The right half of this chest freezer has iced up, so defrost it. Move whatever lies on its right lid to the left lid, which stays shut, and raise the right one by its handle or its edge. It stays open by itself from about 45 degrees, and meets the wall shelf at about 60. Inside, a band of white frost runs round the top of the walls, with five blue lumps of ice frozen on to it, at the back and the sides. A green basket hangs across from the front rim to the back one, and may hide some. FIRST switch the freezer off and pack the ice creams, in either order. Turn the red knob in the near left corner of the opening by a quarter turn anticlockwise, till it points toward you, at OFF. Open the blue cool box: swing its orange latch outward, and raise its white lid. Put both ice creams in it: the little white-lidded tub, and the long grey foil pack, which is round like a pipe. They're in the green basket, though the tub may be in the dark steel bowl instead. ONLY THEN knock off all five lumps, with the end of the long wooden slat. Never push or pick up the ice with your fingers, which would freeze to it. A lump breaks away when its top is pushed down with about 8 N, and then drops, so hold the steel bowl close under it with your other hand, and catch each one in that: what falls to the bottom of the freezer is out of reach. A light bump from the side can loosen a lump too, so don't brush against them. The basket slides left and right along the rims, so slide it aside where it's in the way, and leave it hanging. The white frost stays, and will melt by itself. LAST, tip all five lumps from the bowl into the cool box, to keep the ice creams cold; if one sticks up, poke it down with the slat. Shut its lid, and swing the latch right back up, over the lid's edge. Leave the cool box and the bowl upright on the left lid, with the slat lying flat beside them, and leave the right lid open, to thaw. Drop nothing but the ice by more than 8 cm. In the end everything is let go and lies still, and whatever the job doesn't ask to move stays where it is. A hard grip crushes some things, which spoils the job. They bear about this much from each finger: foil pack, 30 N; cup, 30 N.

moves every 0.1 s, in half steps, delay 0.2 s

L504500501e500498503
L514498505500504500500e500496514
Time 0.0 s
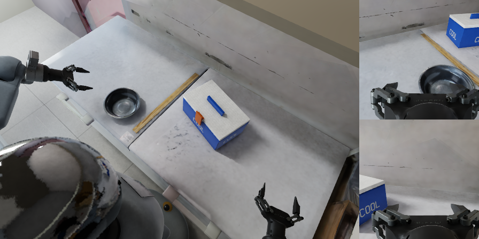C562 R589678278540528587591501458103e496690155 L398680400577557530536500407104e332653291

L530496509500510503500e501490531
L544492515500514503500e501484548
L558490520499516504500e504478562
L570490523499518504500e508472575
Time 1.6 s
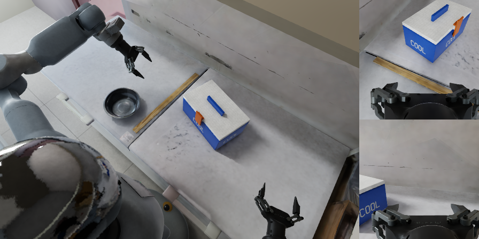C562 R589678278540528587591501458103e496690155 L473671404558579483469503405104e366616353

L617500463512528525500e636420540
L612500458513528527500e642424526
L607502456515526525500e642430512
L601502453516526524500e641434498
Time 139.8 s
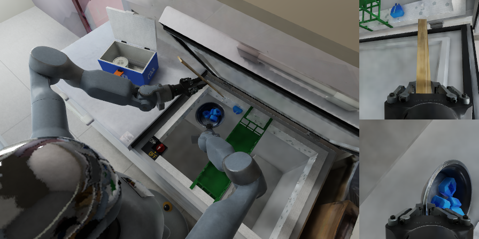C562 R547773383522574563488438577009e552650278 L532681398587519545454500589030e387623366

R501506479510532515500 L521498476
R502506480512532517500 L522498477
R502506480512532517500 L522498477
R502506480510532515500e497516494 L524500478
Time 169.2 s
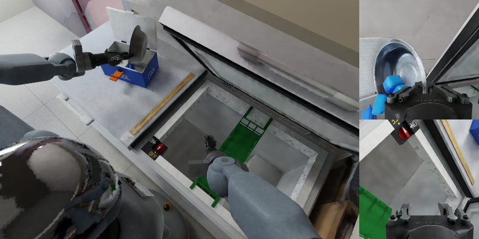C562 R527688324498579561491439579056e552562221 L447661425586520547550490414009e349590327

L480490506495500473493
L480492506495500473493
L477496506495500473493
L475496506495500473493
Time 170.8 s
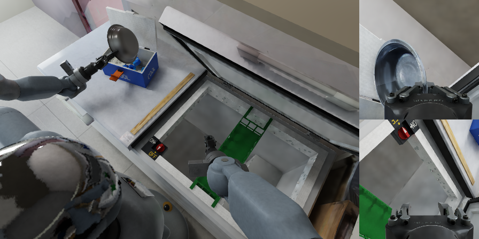C562 R527688324498579561491439579056e552562221 L427660430582470548531452418009e346616335

L510480496501502504493
L510476496e490492485
L511484494e490502487
L507492496
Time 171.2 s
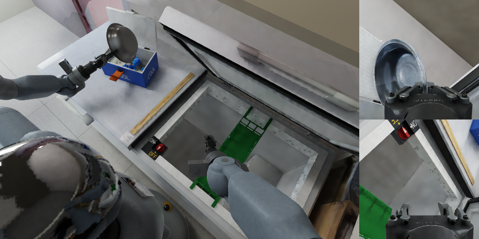C562 R527688324498579561491439579056e552562221 L428657430583473548532454418009e345615334

L507494496
L507498496
L507498496
L506496494
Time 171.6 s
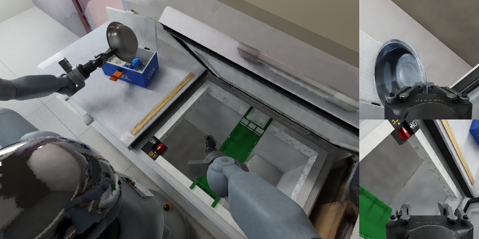C562 R527688324498579561491439579056e552562221 L428657430583472548532453418009e344615333

L504496496
L503498497
hold
hold
L517498497503500517493
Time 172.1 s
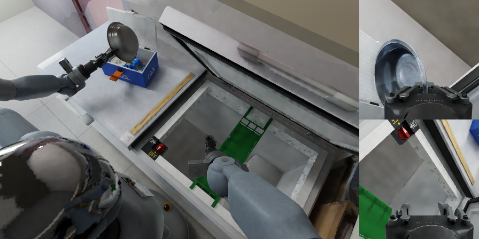C562 R527688324498579561491439579056e552562221 L429656429583472548531453417009e344613332

L534496491508500532493
L538486489511500535493
L541494487508500535493
L542496485506500537493
L544492487506502537493
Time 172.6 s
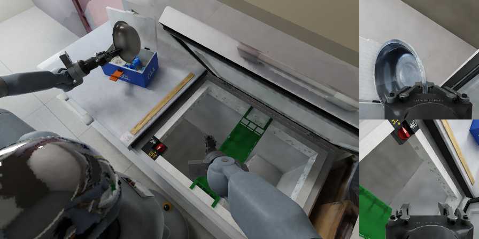C562 R527688324498579561491439579056e552562221 L436656428588491547542467415009e344606328

L544492487508502535493
L542494488509500537493
L541496484509500537493
L541496481508502535493
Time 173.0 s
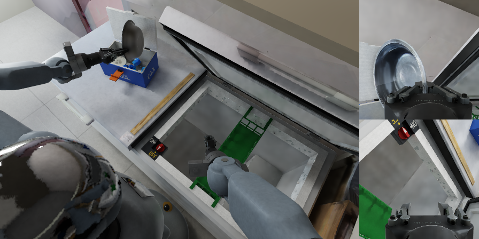C562 R527688324498579561491439579056e552562221 L444656426587513547549485414009e345595323

L531502480509504534493
L522504477512506531493
L508510474513508529493
L500514472515510528493
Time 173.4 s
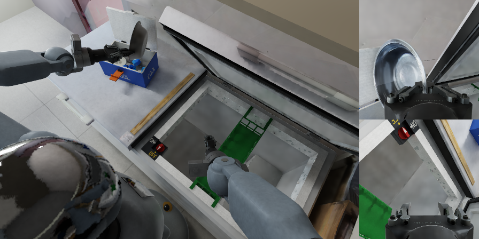C562 R527688324498579561491439579056e552562221 L450656422583530547549503413009e348586320

L484520468517512525493
L477522464517514522493
L463530461516512521493
L458530460517514520493e519464477
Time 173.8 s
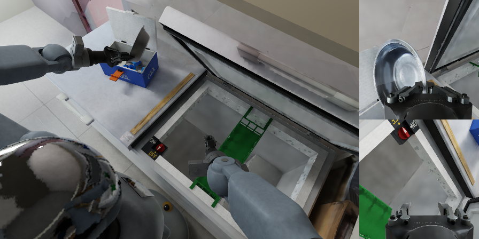C562 R527688324498579561491439579056e552562221 L448659415581540544538522410009e351578316

L457532458517514520493e514470477
L455532460519514521493
L457528458517516520493
L457526458517518520493
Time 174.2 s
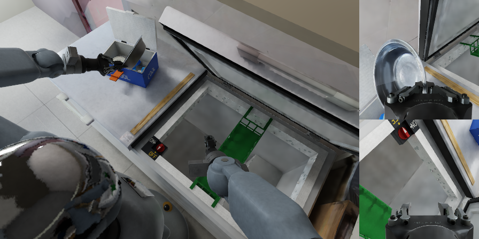C562 R527688324498579561491439579056e552562221 L439666406579546541523539411009e353573311

L457528461519516521493e477510464
L457528461520516519493e467520457
L461522462520518517493
L460526461517518520493
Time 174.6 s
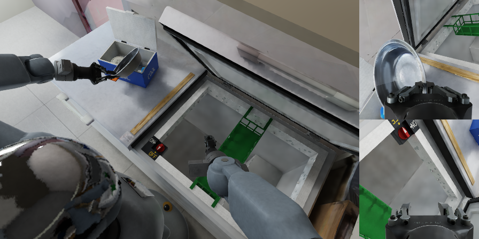C562 R527688324498579561491439579056e552562221 L431672397576553537504553416009e352572305

L458528463519518521493e477516461
L460530461519520521493e468526455
L463528464519522521493
L465530464519522521493
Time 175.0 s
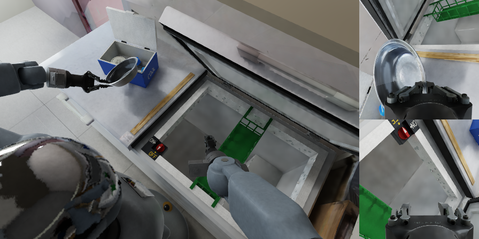C562 R527688324498579561491439579056e552562221 L422679388572560533482563425009e348574298

L464532465517524520493e477526466
L465534464517526517493e471534467
L470538471519526515493
L473544476517528517493
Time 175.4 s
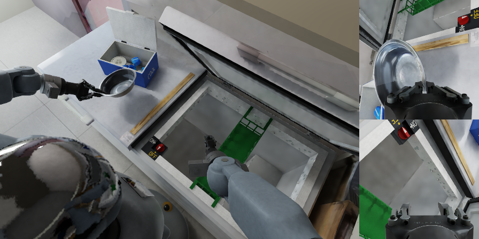C562 R527688324498579561491439579056e552562221 L414686380568568528458567439009e344579292

L480548481516528515493
L481552488516528515493
L486558489516528515493
L489558492519528515493
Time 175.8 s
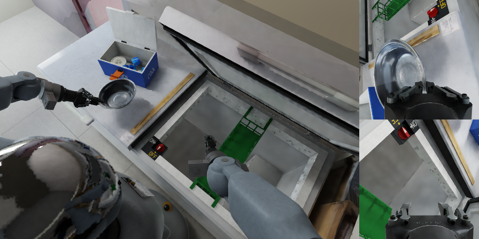C562 R527688324498579561491439579056e552562221 L409697375564573522438567459009e339586290

L493560496511516508493e499512535
L497560500504506501493e505502549
L493558496
L493544499
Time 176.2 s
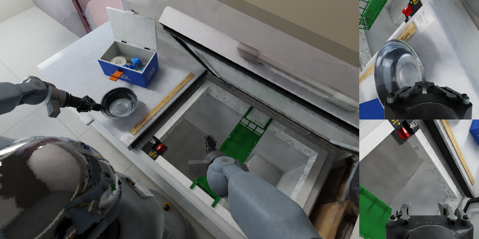C562 R527688324498579561491439579056e552562221 L408709374562576520429565474009e337591295

L496522501500498500519
L497506503500498500519e506494511
L497502503500500500515e506490508
hold
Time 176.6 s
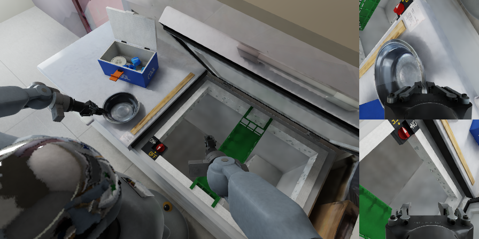C562 R527688324498579561491439579056e552562221 L407715373562576520429565474022e337592300

L496502501
hold
hold
L477472492
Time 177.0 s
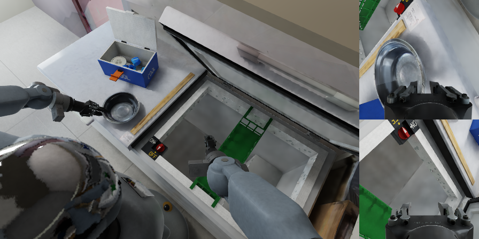C562 R527688324498579561491439579056e552562221 L407715374562576520429565474025e338590298

L454442484
L440430484501498501527
L443430484501498501527e539428463
L481432531501484501519e554418505
L514440572499468504505
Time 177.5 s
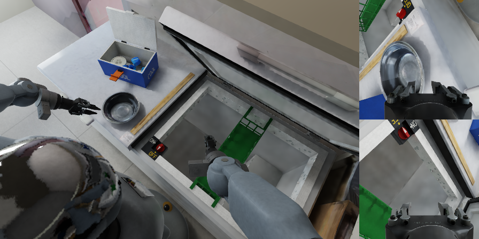C562 R527688324498579561491439579056e552562221 L398702370563575521429566474048e342582292

L540440583499466501500
L540442580499466501500
L538440584501464501500e554450527
L540440583501464501500e554452527
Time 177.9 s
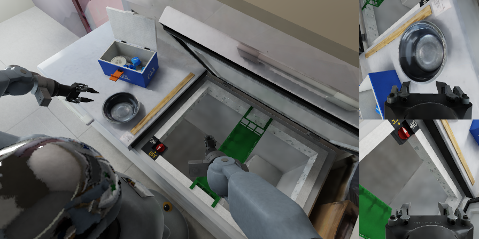C562 R527688324498579561491439579056e552562221 L402688388554576536438565456052e352569295

L525470543499482501500
L511494508
L500504497
hold
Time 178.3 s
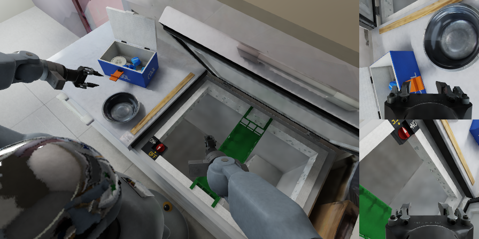C562 R527688324498579561491439579056e552562221 L407681398548576544445565447052e358563298

hold
L493498510500498503500e506498506
L477486541502494507500e514492517
L460466584505490515500e527486535
L453444624506484520500e542482552
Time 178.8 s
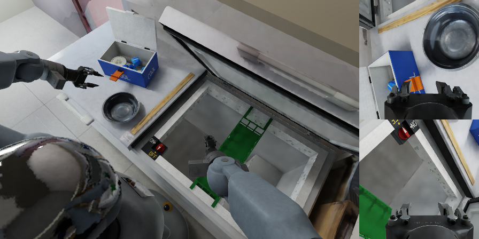C562 R527688324498579561491439579056e552562221 L406680401546577544445564446052e361562301

L462424649509482520500e553482566
L479410666510482515500e562486577
L510400671509482511500e568492585
L542398666509482506500e572502589
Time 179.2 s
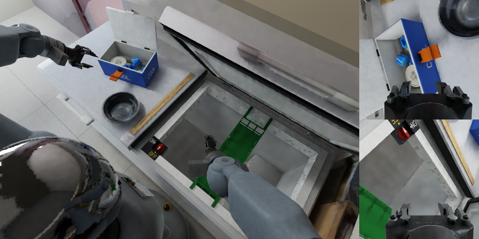C562 R527688324498579561491439579056e552562221 L399667428531580552444559442052e370560312

L578400653507486498500e572510586
L598416631504488493500e571518585
L611430610501490487500e564526578
L610448584498494484500e556530568
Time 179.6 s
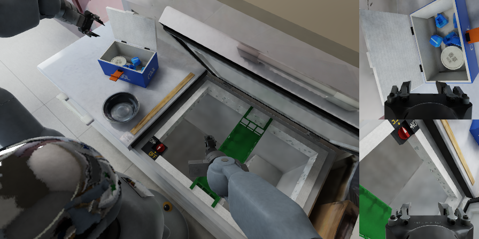C562 R527688324498579561491439579056e552562221 L414648458525578557452561438052e384561329

L597460563497496483500e545530557
L574474544497498486500e533526543
L541484526498498493500e520516525
L513494513e507506510
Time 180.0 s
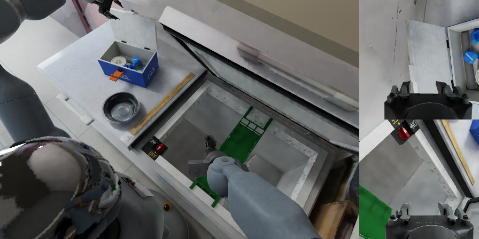C562 R527688324498579561491439579056e552562221 L435640471533576556461565434052e393565340

L501496504
hold
hold
hold
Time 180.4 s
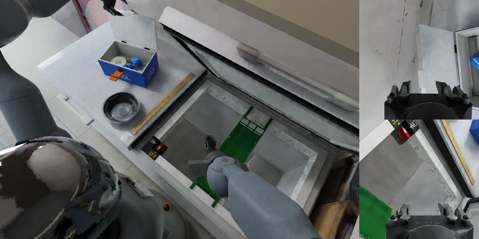C562 R527688324498579561491439579056e552562221 L436639472533576556462565434052e395568344

L506516517
L513532535
L510546532
L506542523
L503544511
L503546506
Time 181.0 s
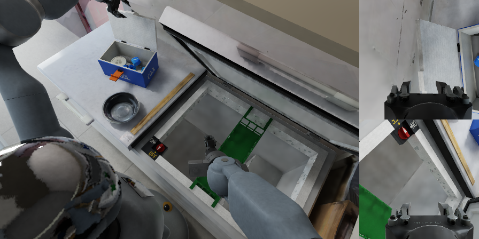C562 R527688324498579561491439579056e552562221 L438647478533576556462565434052e397571348

L491532472504500496489
L481514442508500494489
L482508444506500494491
L482522441504502496500
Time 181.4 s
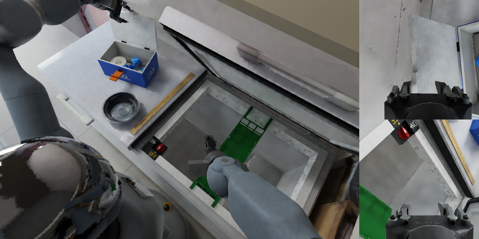C562 R527688324498579561491439579056e552562221 L437651475534572560464569437044e394571346

L476526433507502496500
L479528441
L483536439501500496500
L479534438508500494500
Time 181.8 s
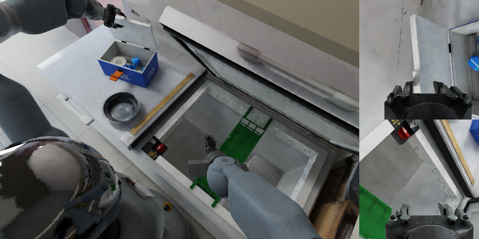C562 R527688324498579561491439579056e552562221 L433653465537568563466573441041e385565336

L482532447504500496500
L485540447503500494500
L483540445508500494500
L484540451
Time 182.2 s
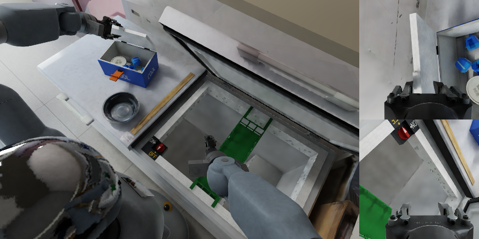C562 R527688324498579561491439579056e552562221 L429657456539562568469578446041e379564330

L489544454504502496492
L487546456510500493492
L487550456504500496494
L491550461504500496500
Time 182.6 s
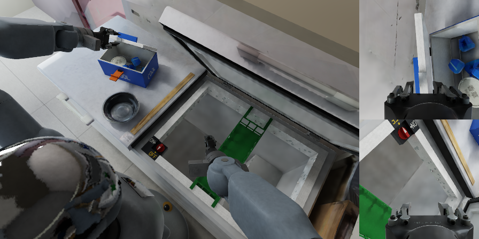C562 R527688324498579561491439579056e552562221 L426665448541557571471582451035e374565327

L488552466510500493500
L489554465504500496500
L492552470506500494500
L495552476510500493500
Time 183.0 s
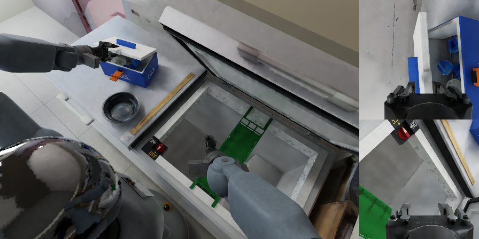C562 R527688324498579561491439579056e552562221 L423676441543552573474585454033e369569328

L491564472507500493500
L494548477510500493500
L487526468506500497500
L482514452
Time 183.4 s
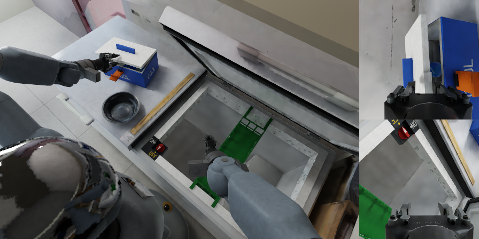C562 R527688324498579561491439579056e552562221 L423684438546543578479590463033e366574331

L482496444
L481494442
L489498459
L491496466499500499467
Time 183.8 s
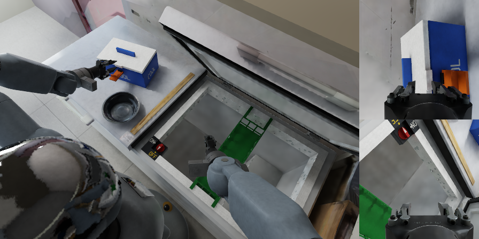C562 R527688324498579561491439579056e552562221 L418685428546543578478590463033e366573329

L490490468501500499467
L488492469500500500478
L492496473
L494494477
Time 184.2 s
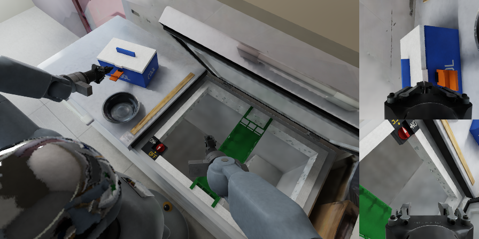C562 R527688324498579561491439579056e552562221 L416684423546543578478590463000e367569326

L494496480
L495496485
L497496486
L497496486
